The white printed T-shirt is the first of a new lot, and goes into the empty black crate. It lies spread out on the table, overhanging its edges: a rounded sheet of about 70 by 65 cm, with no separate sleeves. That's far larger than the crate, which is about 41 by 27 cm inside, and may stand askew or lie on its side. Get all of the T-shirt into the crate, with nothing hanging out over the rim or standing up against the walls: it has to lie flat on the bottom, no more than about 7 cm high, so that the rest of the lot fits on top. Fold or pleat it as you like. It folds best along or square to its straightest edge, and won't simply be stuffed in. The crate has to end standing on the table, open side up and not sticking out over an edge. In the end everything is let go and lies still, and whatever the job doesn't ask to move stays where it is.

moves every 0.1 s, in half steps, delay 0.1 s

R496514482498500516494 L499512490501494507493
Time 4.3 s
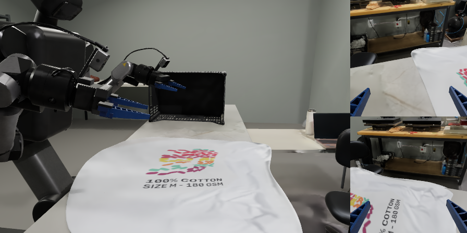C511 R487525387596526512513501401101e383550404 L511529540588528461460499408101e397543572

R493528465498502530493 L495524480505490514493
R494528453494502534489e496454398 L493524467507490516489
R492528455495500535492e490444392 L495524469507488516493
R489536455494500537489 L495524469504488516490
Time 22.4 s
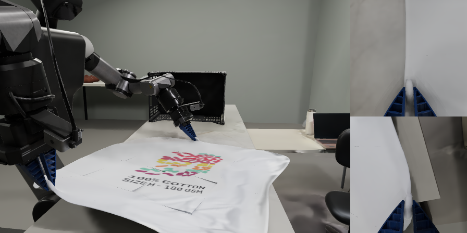C511 R441552359511597521454524414010e375464360 L526579505555579472453501412009e442525569

R500424508521508485492 L506498452499508501492
R500428508519508485492 L506498452499508499492
R504428513520506483492 L506498449499508499492
R505426520524506482492 L505498445497510500492
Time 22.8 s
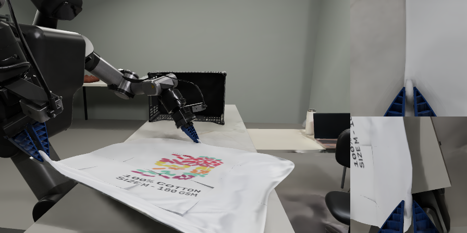C511 R440538361521591535453541422010e368461362 L527579497553579470449501414009e446525564

R505440514520506486492e481482510 L505496451497508500492
R508440517520506483492e483482511 L505496448499508501492
R507436524524508482492 L507498441500510500492
R505452517519506488492 L504496452499508499492
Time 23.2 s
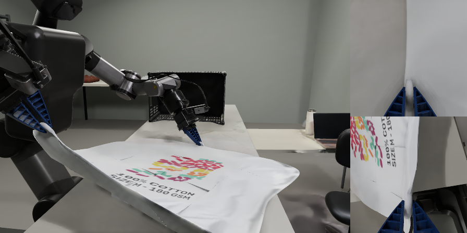C511 R441525365534581548455558432010e364459363 L529579488551579467445501417009e449525558

R512454521519506488492 L504498452497508500492
R518440533524508482492 L507498444499510501492
R512454524519506485492 L504496449497508500492
R518460527519504485492 L504496449497508500492e509504463
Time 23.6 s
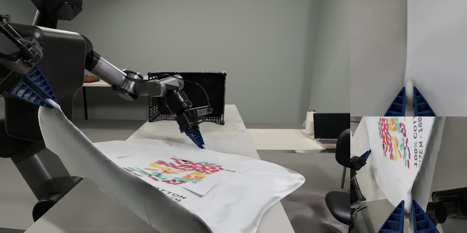C511 R443516369543571556458571443010e360459364 L531579480550579464441501420009e452524551

R529450539523506481492 L505500442500508500492
R524460530519506485492e490492507 L502496448497506500492
R528466534517506486492e494492506 L501496452497508500492
R539464543519508485492 L504498446499510501492
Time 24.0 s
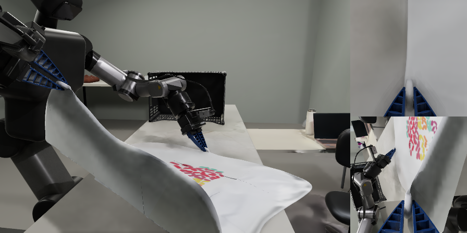C511 R448508375552559562464581454010e358459365 L532579473548579462438501422009e454524544

R536464543519504485492 L501496443497510500492
R539472543516504485492 L502496451499508499492
R549474547516506485492 L502498453500506500492
R550474555517504486492 L501496446499508501492
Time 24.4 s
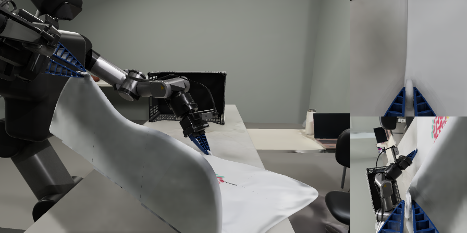C511 R456502383561545565470589466009e358459365 L534579464547579460434501425009e456523538

R532482536511502492492 L498496463497506500492
R533490537507500493492 L498496475
R546490547507502493492 L498498475497504500492
R553490560509502492492 L499498470
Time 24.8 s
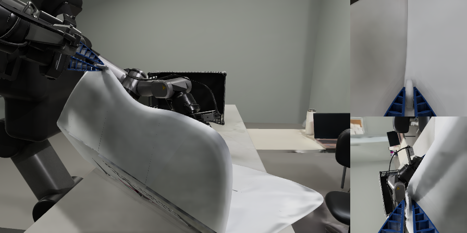C511 R463500390565537567475593473009e359460365 L534579459546579459432501427009e457521533

R533490540506500494492 L498496477
R532496542 L496496482
R545500549 L496498487
R553500563503498497492 L496498487500504500492
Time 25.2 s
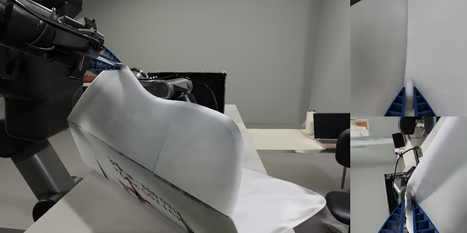C511 R473500399567533567477594476009e364461363 L534579457545579458432501427009e457521531

R533498543 L496496487
R532500542 L496496487497502500514
R545504549 L495496489
R551508562499498501493 L494496491
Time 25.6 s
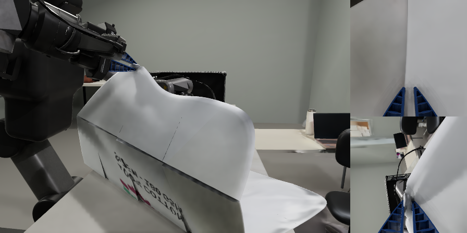C511 R481501408567532567478595476009e371462361 L535579456545579458431501428021e457520530

R532502542 L494496491499502501490
R532504542499498501492 L497494497500500500515
R542516546499500504492 L499490501500500497520
R547520560499498504493 L499488504499500496514
